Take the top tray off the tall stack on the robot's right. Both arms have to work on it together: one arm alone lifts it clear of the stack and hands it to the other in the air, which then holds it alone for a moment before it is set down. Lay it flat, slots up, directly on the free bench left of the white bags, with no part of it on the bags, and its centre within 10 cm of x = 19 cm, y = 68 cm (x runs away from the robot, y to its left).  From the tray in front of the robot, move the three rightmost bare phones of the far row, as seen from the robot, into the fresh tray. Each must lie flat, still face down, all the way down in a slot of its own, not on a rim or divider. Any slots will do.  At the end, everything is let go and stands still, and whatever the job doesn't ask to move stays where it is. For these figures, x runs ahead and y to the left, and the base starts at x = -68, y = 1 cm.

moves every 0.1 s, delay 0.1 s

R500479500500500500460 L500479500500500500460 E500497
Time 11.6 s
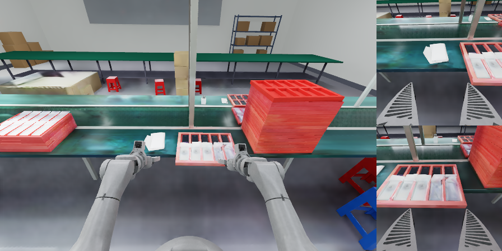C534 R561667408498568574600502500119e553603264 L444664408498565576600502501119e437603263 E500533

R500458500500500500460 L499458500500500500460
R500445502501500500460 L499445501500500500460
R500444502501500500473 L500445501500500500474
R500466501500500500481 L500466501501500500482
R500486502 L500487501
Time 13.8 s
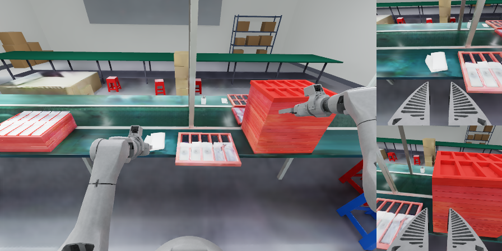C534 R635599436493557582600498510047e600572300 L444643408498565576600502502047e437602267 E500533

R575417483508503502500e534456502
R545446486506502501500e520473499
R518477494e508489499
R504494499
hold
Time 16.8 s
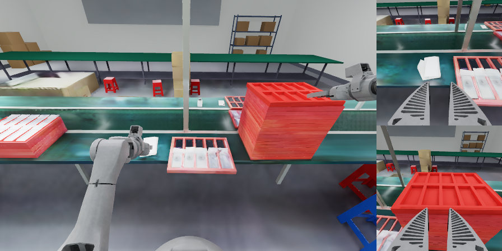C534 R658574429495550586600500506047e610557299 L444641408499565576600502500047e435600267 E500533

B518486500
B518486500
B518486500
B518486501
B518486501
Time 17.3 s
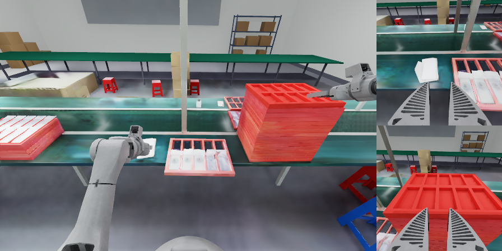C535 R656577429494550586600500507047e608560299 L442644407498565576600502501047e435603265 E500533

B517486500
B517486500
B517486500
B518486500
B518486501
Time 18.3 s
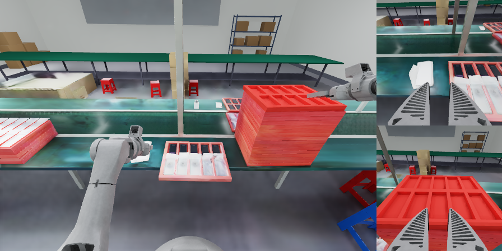C533 R658574432494550586600500507047e611558302 L444642409498565576600502501047e437601268 E500533

B517486500
B517487501
B518487501
B518487501
B518486500
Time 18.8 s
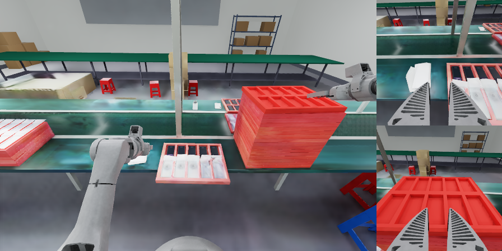C534 R658573430494550586600500507047e610557300 L444641407498565576600502501047e436600266 E500533

B518486500
B518486500
B518486500
B517486500
B517486501
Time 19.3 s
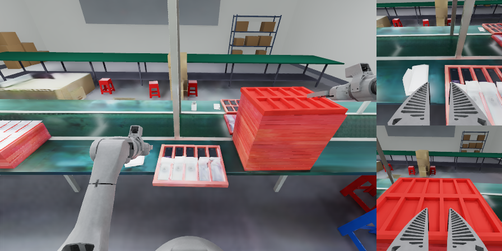C534 R660574432494550586600500507047e612557301 L446641409498565576600502501047e439600268 E500533

B517486501
B518486500
B518486500
B518486501
B518486501
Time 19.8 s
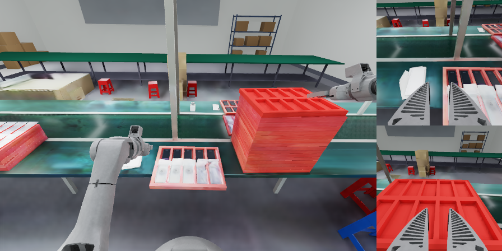C534 R657569429494550586600500507047e610553298 L444637405498565576600502501047e436596264 E500533

B518486500
B518486500
B517486500
B517487501
B517487501
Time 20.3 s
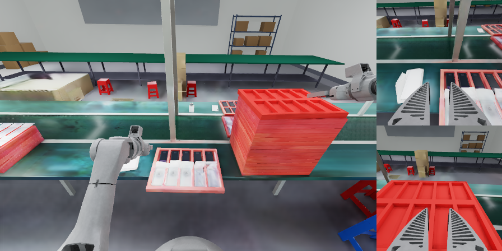C534 R657573428494550586600500507047e609557297 L443641405498565576600502501047e435600263 E500533

B517487500
B518486500
B518486500
B518486500
B518486501
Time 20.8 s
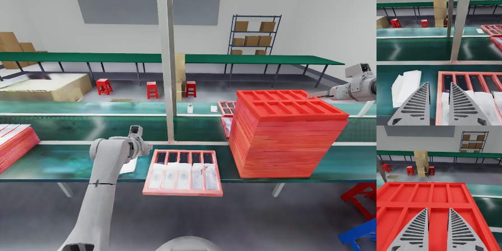C533 R659572430494550586600500507047e611556299 L445640407498565576600502501047e437599266 E500533

B518486501
B518486500
B518486500
B518486501
B517486501
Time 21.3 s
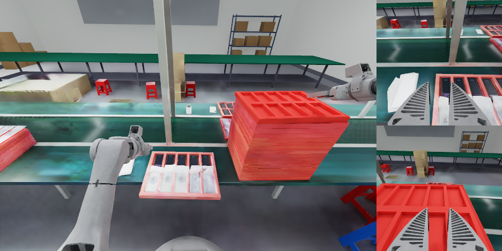C534 R662571430494550586600500507047e615554300 L448638407498565576600502502047e441597266 E500533

B517486500
B517486500
B517486500
B518486500
B518486501
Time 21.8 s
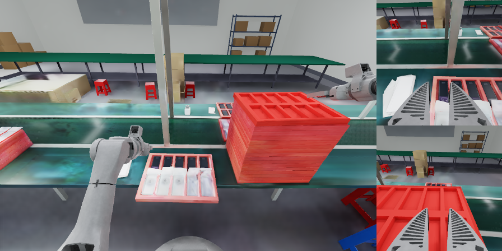C534 R654576424496550586600500505047e604560294 L440644405499565576600502499047e430603264 E500533

B514490500
B510493500
B506496500
hold
hold
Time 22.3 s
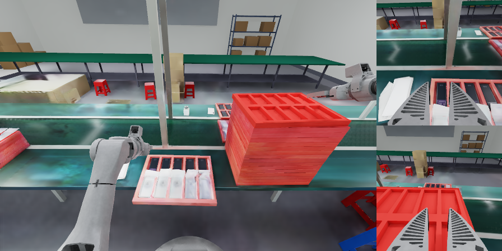C534 R657571435494550586600500507047e609554305 L443638412498565576600502501047e435597271 E500533

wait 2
L501491504502500500500e499499502
L507465513507501501500e496498504
L516429522515502502500e492496506
L527396525521503501500e488495508
L536374518525504500500e486494509
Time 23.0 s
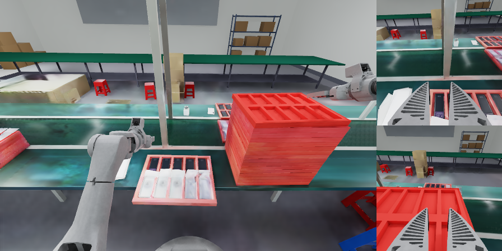C534 R657571435494550586600500507047e609554305 L450615418500552586600502499047e433596273 E500533

L546363504527505500500e484493509
L553364486527507498500e483492508
L555375470525508497500e483492507
L552393459521508496500e485492507
L546415455517508496500e487493506
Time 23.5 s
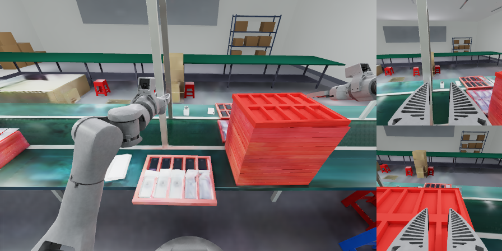C534 R657571435494550586600500507047e609554305 L474558412511515598599501489047e426593276 E500533

L534438460513506497500e490494505
L521464474507504498500e493496503
L508484489503502499500e497498502
L501495498
hold
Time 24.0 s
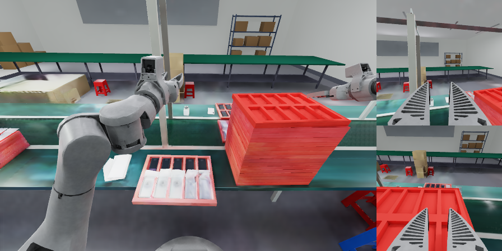C534 R657571435494550586600500507047e609555304 L487537399519500598598500481047e423591278 E500533

hold
L499498500
L499498500
R500517500e498508497
R500548497e493525490
R501559495e491530487
R499541495e494519491
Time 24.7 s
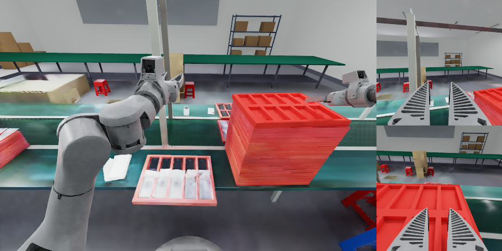C534 R657580435494549587600500507047e608558303 L486537399519500598598500481047e422591278 E500533

R500515498
R502502500
hold
hold
hold
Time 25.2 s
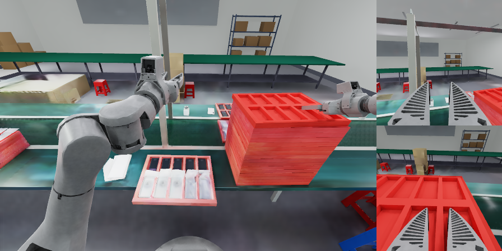C534 R656587434493550586600500508047e607562301 L486537399519500598598500481047e422591278 E500533

hold
R501500500500501500460
R500500500500501500460
R499500500500500500471
R499501499500500501486
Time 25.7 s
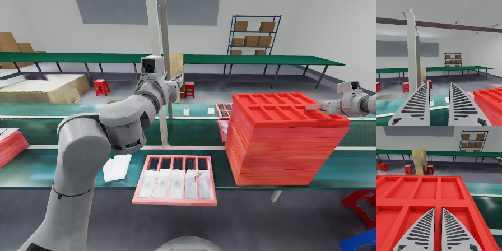C534 R657587434494550587600500507015e607563301 L486537399519500598598500481047e422591278 E500533

R500501499500500500486
R500501500500500500486
R499501500
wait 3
R492482498
R485464495
R474456493506501500490
R467458492512503499490
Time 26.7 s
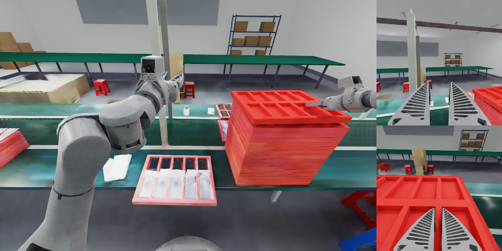C534 R653578432495549587600500506015e606564300 L486537399519500598598500481047e422591278 E500533

R462476491511502499490
R460487491508501500490
R465486492508502500490
R466483492508502499490
R466483492509501499490
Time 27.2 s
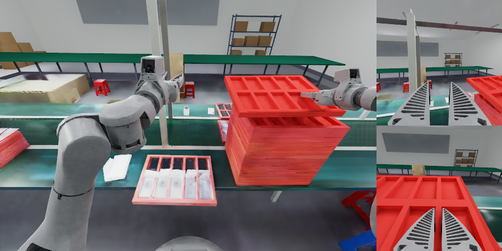C534 R637565428499533594600498501015e597579293 L486537399519500598598500481047e422591278 E500533

R469483491509502500490
R470482491508502500490
R469481491509502499490
R471481491509503499490
R468482492509503499490
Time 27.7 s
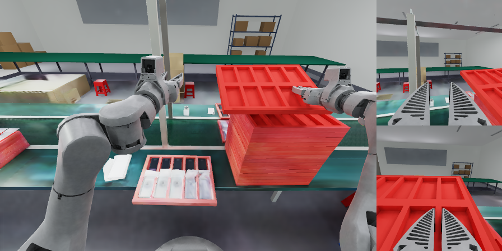C534 R621557424502519598600498498015e583589288 L486537399519500598598500481047e422591278 E500533

R468480492509502499490
R469480492509502499490
R471480491509503499490
R470479491509502499490
R470479490509502499490
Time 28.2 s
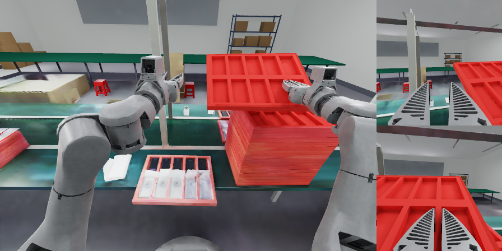C534 R605548420506505600600498494015e567595281 L486537399519500598598500481047e422591278 E500533

R471479490509503499490
R471480490509503499490
R474481491508502500490
R484487494506502500490
R488488494505502499490
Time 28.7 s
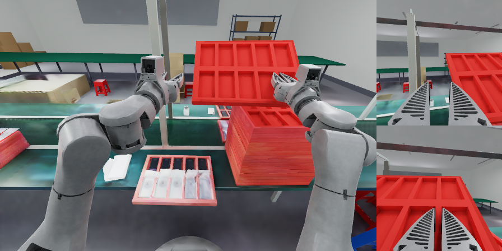C534 R590540416509491599600498491015e555598272 L486537399519500598598500481047e422591278 E500533

R488488494505502499490
R487488495505501499490
R491490496504501499490
R493491496503501500490
R494491496503501500490
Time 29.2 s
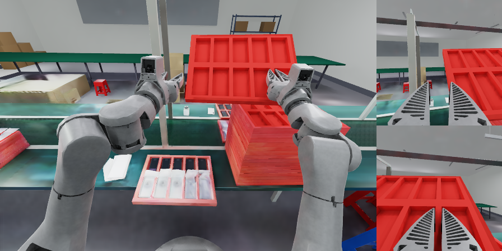C534 R584536414511485598599498489015e551599267 L486537399519500598598500481047e422591278 E500533

R495491497503501499490
R497493497
R497494497
R497493497502501500490
R497493498
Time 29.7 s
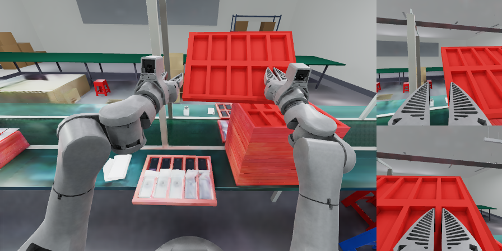C534 R581535413511483598599498489014e549599265 L486537399519500598598500481047e422591278 E500533

R498494498502501499490e504501496
R500495498e505502497
R499496499
R499496500
R499496500
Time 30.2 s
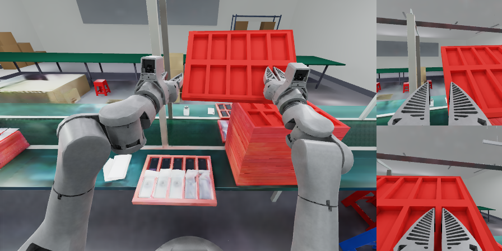C534 R581534413512482598599498487014e549599264 L486537399519500598598500481047e422591278 E500533

R499496499
R499497500
R499498500
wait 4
R497499502501501500490e499500500
R489498507502501499490e500500499
R477498512504502498490e502501498
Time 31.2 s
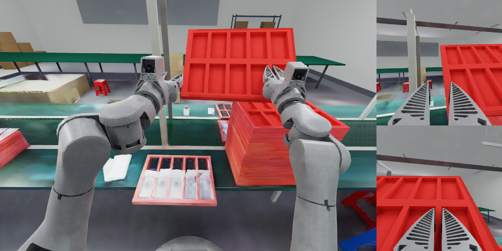C534 R579533413512480597599498487014e550599264 L486537399519500598598500481047e422591278 E500533

R466497514506503497490e504501497
R456500513507503497490e506502497
R449504509508503497490e507502496
R443510501508503497490e509502495
R442517493508502498490e510503494
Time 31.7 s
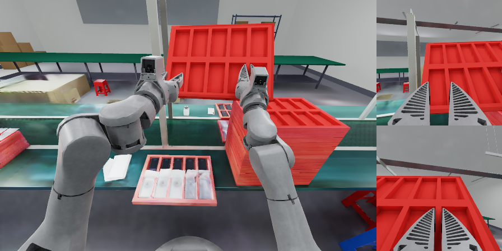C534 R557533418515469594599497483014e552600262 L486537399519500598598500481047e422591278 E500533

R446522486508501499490e511503493
R453526481507501500490e511502494
R462526479505501501490e510502494
R474522482504500500490e508501496
R486513488e506501497
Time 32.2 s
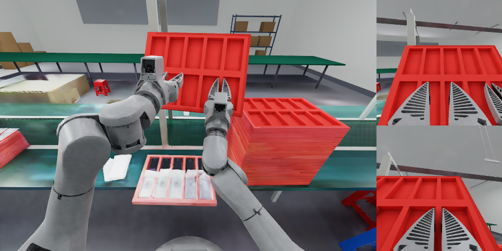C534 R532546410517459590598501482014e556601259 L486537399519500598598500481048e422591278 E500533

R496504495e503500499
R500499498
R501498499
R500498499
R500498499
R501498499
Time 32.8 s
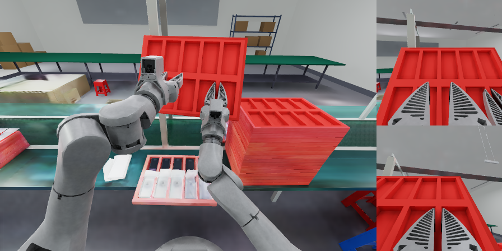C534 R529548408516458589598501482014e557601258 L486537399519500598598500481048e422591278 E500533

hold
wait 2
L503507511499500499500e498498502
L507523535e494495506
L509538552e490492508
L505536544e491492507
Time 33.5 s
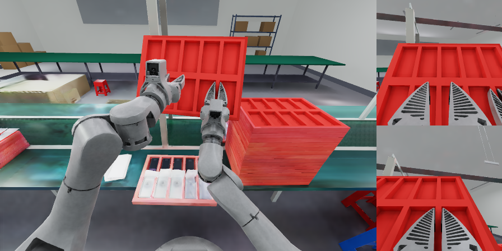C534 R529548407516458589598500482014e557601258 L488542407519500598598499481048e421590279 E500533

L500519522e495496504
L500505506
hold
hold
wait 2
L501500500500500500460
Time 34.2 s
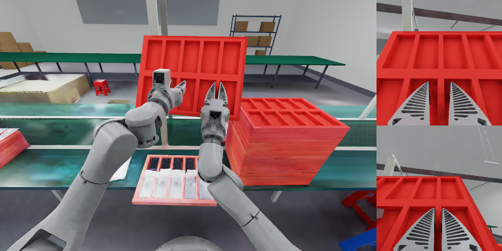C534 R530548407516457589598500482014e557601258 L489549416519501598598499481048e420588281 E500533

L500500500500500500460
L500500500500499500472
L499500500500499500487
L499500500500500500487
L499500500500500500487
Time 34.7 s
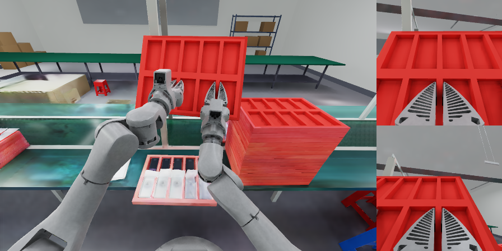C534 R529548407516457589598500482014e557601258 L489549416519501598598499481014e420588281 E500533

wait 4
R500500500500500501534
R500500500500500501534
R500500500500500500528
R499501501500500500506
hold
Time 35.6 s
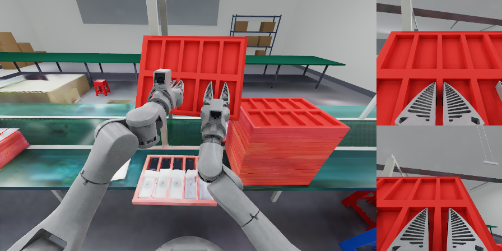C534 R530548407517457589598501482047e557601258 L489549416519500598598499481014e420588281 E500533

hold
hold
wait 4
R498498495e500500496
R494494482500499499500e503501487
R490488466e506502474
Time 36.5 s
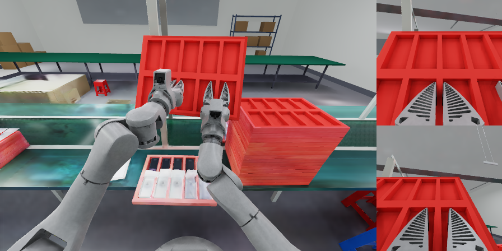C534 R529546405516457589598501482047e558601255 L489549416519500598598499481014e420588281 E500533

R490485453500499498500e509502464
R495482446e511500458
R502482445e512498457
R507482450498501501500e511496460
R509486460e509495467
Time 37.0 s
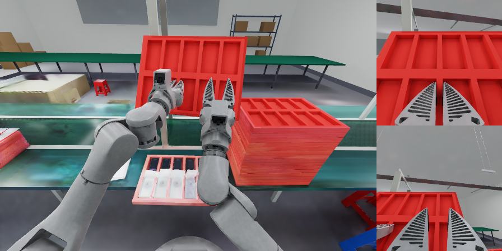C534 R527536382515455588599500483047e561601241 L489549416519500598598499481014e420588281 E500533

R508492475e506496478
R504499489e503498489
R500502497
R499502500
R499502500
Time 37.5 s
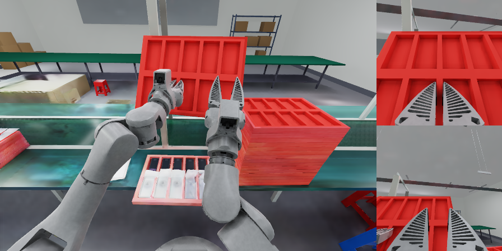C534 R530533374516457589598500482047e564600233 L489549416519500598598499481014e420588281 E500533

R499502500
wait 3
L495507503499499500490e499500498
L482527510496498501490e495501493
L463555519491497503490e489501485
L442585523486495505490e484501477
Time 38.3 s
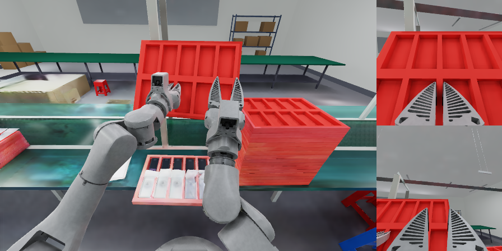C534 R529533374516457589598500482047e564600233 L484556418517505598599499483014e418588278 E500533

L419611519483493505490e480500469
L398631508479492505490e476498462
L434586500486495503490e484498475
L424590487485495503490e483496473
L389616469481493502490e477492462
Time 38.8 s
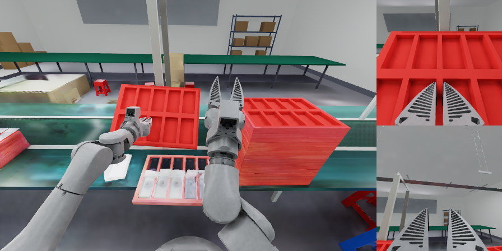C534 R529533374516457589598500482047e564600233 L444607423506533594600501493014e408587263 E500533

L410590473485493503490e483493471
L410588456484494501490e483491471
L378599431481492499490e478485462
L403576443485493501490e484488472
L412565431486494500490e485485472
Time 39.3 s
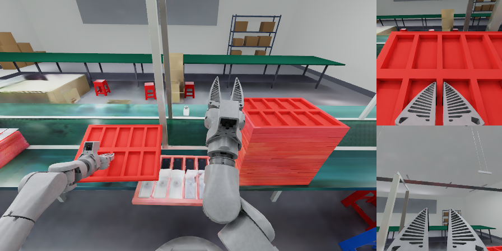C534 R529533374516457589598500482047e564600233 L392650401493558581600503506014e400583249 E500533

L389564406485491498490e481479466
L411548425488492500490e486484475
L427538422489494499490e488483478
L412530405489492497490e485477474
L431522426491493499490e489482481
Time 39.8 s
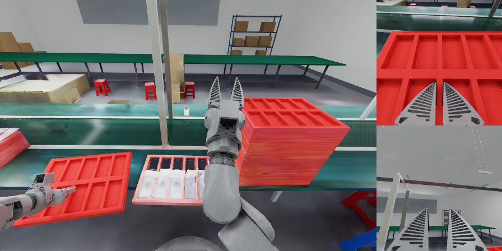C534 R529533374516457589598500482047e564600233 L349673364487573567598501518014e393575237 E500533

L448514432493494498490e491483484
L443505426494494497490e491480482
L438502419493492498490e490479482
L459500439495495499490e493483487
L477499464497497499490e496490492
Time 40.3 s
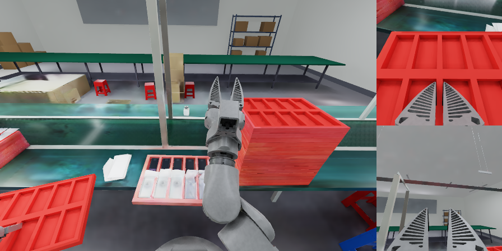C534 R529533374516457589598500482047e564600233 L319677326482581556595500531014e389566228 E500533

L492500485e498496497
L499500496
hold
hold
hold
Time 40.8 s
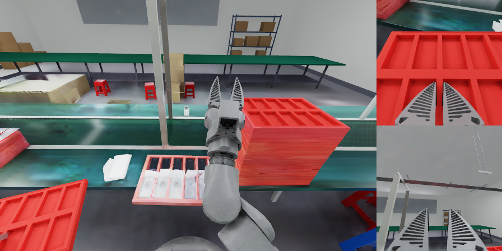C534 R529533374516457589598500482047e564600233 L315677320481582554595500533014e388563227 E500533

hold
R499502502499500500500e498500501
R495511507497499500500e499501503
R489522515494497500500e500502508
R483535524491496499500e501502513
R478546530488495498500e502503517
R475557533486494497500e503503520
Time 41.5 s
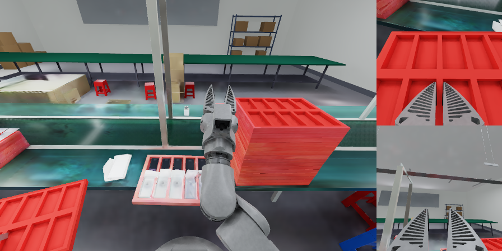C534 R525544380512466593599498486047e564601236 L316677320482582554595500533014e388563227 E500533

R473566535484493497500e505503522
R472575536481492496500e505502526
R473581534480492496500e505502528
R476586531479492495500e506501530
R479591527477493495500e506500532
